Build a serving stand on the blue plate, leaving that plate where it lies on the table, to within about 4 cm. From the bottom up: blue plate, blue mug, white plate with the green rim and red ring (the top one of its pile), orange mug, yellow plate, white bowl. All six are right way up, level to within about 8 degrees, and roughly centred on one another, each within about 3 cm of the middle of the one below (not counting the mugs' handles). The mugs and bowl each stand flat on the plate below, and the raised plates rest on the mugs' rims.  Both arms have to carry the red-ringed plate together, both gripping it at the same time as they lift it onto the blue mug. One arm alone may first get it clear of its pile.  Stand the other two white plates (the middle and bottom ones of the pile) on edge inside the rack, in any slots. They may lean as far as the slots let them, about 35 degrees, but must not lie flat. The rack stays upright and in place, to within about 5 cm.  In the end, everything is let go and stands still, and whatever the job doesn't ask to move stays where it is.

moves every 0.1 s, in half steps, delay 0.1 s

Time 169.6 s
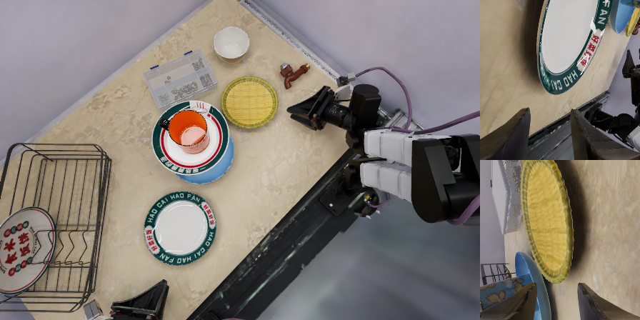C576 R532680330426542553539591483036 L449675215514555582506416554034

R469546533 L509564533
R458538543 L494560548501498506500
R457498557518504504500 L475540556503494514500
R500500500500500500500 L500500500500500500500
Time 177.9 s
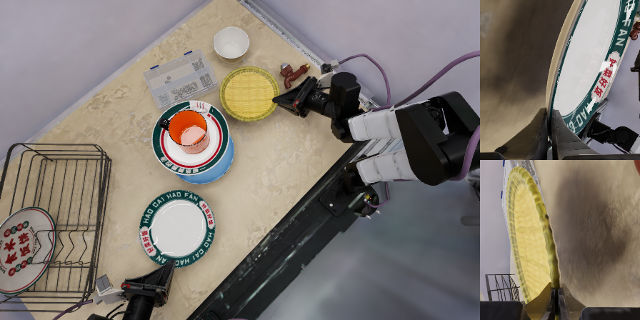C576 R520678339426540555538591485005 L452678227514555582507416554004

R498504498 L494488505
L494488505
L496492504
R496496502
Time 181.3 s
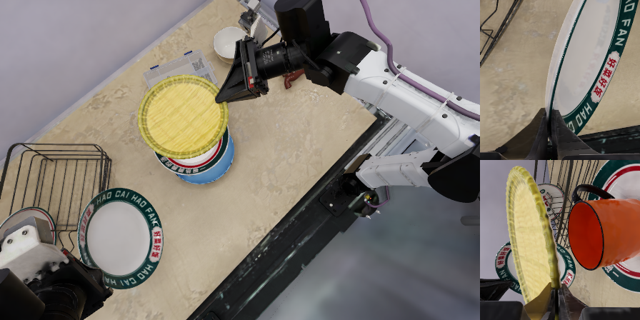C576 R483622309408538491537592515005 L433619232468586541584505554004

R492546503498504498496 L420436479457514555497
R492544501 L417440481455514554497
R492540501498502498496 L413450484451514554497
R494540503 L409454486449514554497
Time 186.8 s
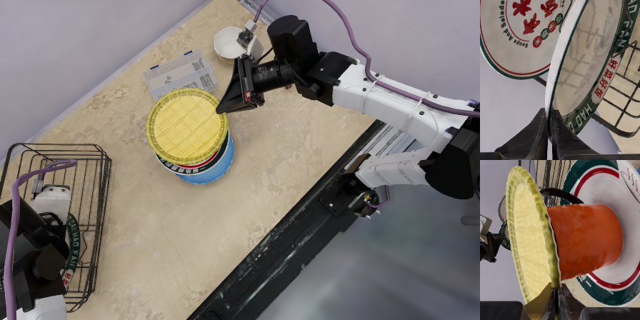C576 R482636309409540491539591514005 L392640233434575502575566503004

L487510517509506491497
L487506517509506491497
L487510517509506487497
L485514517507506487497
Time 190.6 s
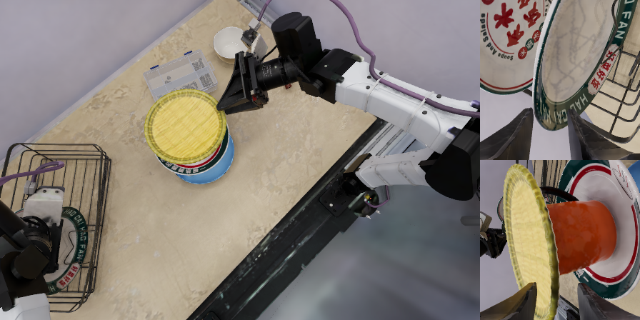C576 R486635311409541491540591512035 L391641234443582506582557502029

R576460499504498498500 L539440493
R571478514509502489500 L527460492
R568498532512508479500 L515478493498494500500
R558522551515512471500 L506490495498494500500
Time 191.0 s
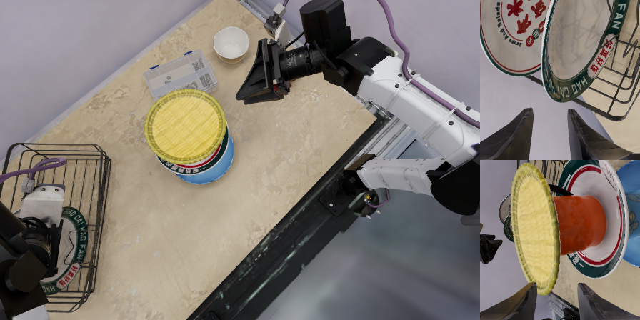C576 R496630315410543496542590514035 L397633234442581507581558501029

R549540564515516467500 L502494498
R537550563513516467500 L500494502
R530556571513516467500 L497494506
R528554575515518469500 L497494506
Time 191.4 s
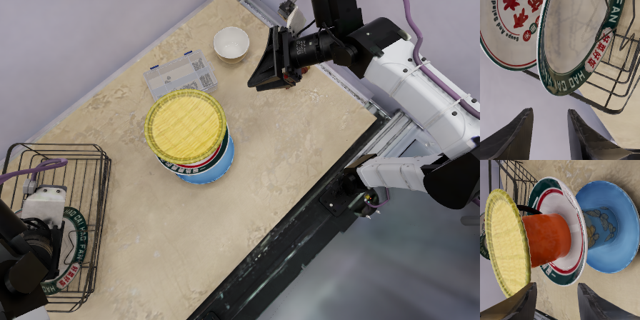C576 R503634324416554506554582516035 L397633233442581506582558502029

R525548580519518471500 L497500506
R523550584519520471500 L498506504
R521550588521520470500 L498510502
R519548588521520472500 L498508502
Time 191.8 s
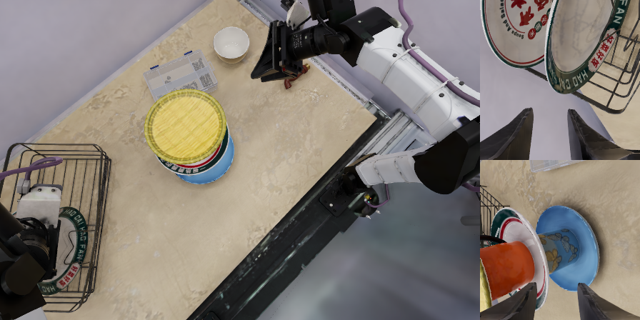C576 R506642335425565515567573516035 L397632233441581506581559504029

R514548592522522472500 L500504502
R510548595524522472500
R504540595526522474500
R498540598526522474500
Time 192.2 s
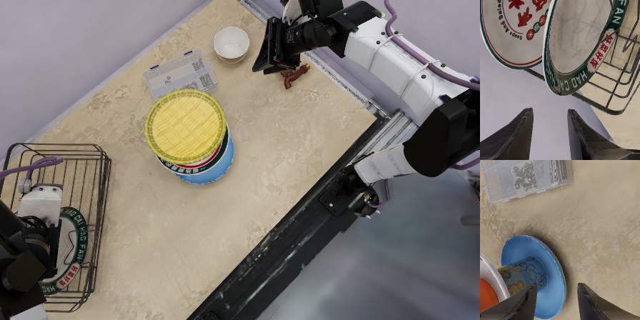C576 R508651346438574525578561514035 L397632233441581505581558503029

R495540600528522474500
R492536594526520476500
R488538593528520474500
R490536597528522474500
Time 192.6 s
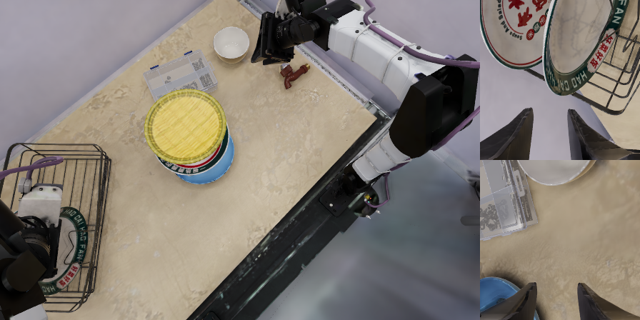C576 R509659357449579535586550511035 L397632233441581505581558503029

R490532593528522476500
R490528589526522478500
R493522578524520480500
R492514570523518484500
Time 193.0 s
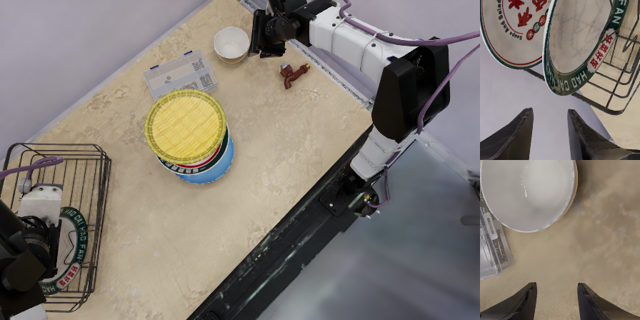C576 R508667369464581546593537507035 L397632233441581505581558503029

R493510560521516486500
R494506550519514490500
R494502544517512491500
R495500540515510493500
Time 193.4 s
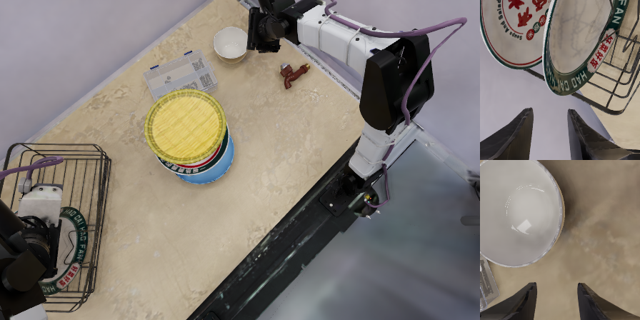C576 R508671376473581552596529504035 L397632233441581505581558503029

R493500536514510495500
R493500534512508495500
R491502531512508495500
R491500531512508495500
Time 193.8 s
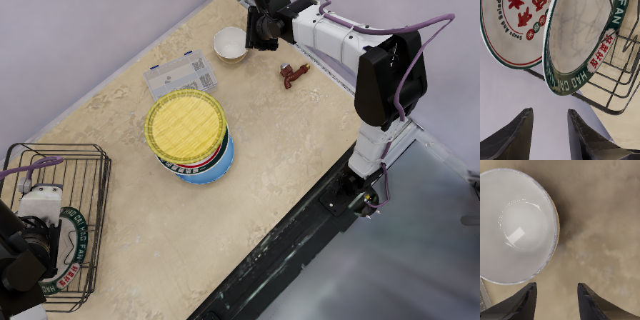C576 R508672379477580555597526503035 L397632233441581505581558503029

R492496525512506497500
R494494520510506499500
R494490518510504499500
R495490516508504501500
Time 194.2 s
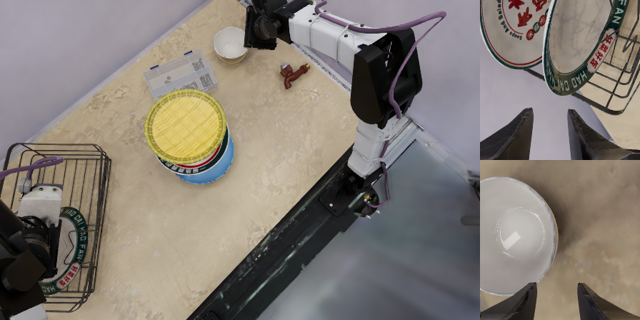C576 R507673381479580556597524502035 L397632233441581505581558503029

R495490516508504501500
R495492514508504501500
R495494512506504501500
R495496508
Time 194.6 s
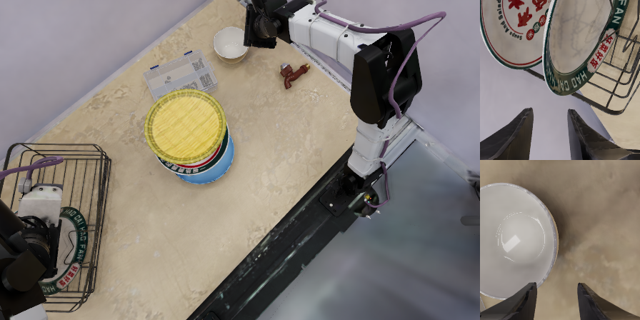C576 R507673382479579558597524502035 L397632233441581505581558503029

R497498506
hold
hold
hold
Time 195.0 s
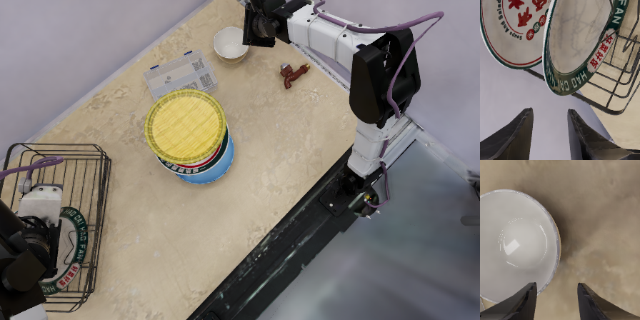C576 R507672383480578559597524501035 L397632233441581505581558503029

hold
R497518510
R494538522
R491552533
R491556537
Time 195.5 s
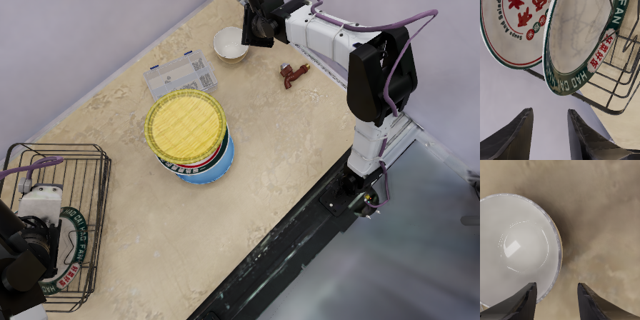C576 R506675385480578559597524501035 L397632233441581505581558503029

R491540535
R491524533
R493514532
R497516530
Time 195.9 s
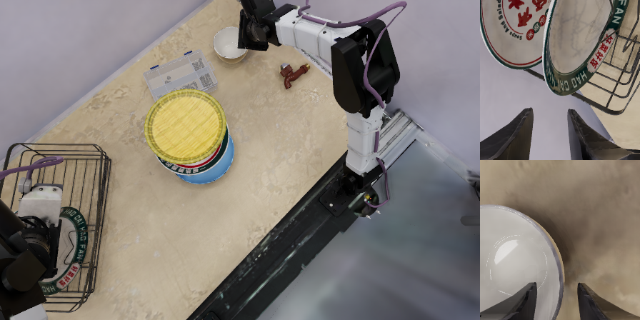C576 R503683389481579559597523501035 L397632233441581505581558503029

R500512520
R505510512
R505502506
R505496506
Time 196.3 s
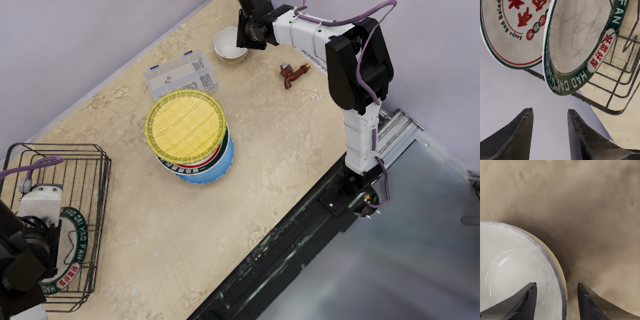C576 R502685391481578559597524500035 L397632233441581505581558503029

R506498504500498500488
R506498504500498500488
R506500503500498500490
hold
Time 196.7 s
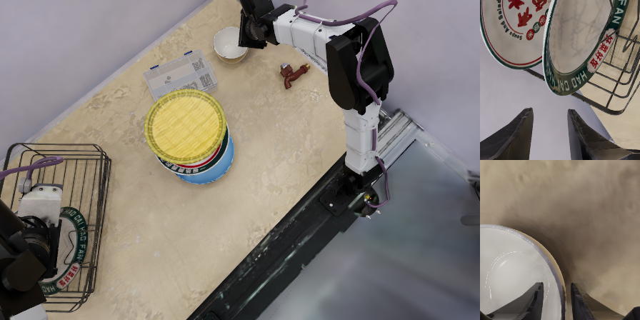C576 R503685392481578560597524500025 L397632233441581505581558503029

hold
hold
R498500498500498500476
R500500498500498500476
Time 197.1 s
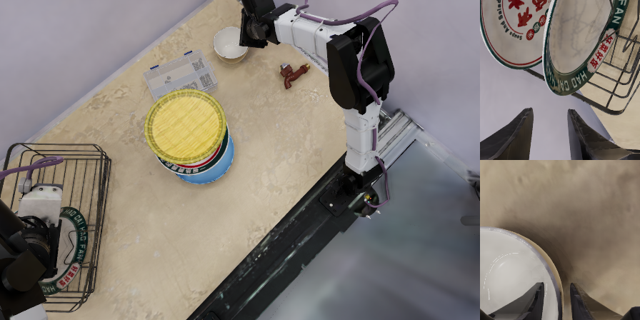C576 R503685392480578560597524501024 L397632233441581505581558503029

R500500498500500500486
hold
hold
hold
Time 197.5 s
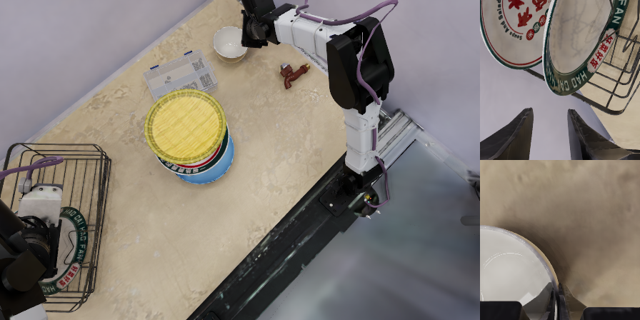C576 R503685392480578559597523502005 L397632233441581505581558503029

R500478498
R500460498
R500440498
R500418500
R498420504
R496426506506502504496
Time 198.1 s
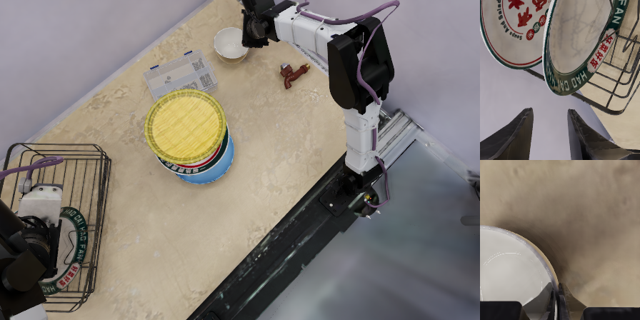C576 R504684391482580557598521501005 L397632233441581505581558503029

R496436506507502507496
R496442506507502507496
R493440507509502507496
R493440509509502507496
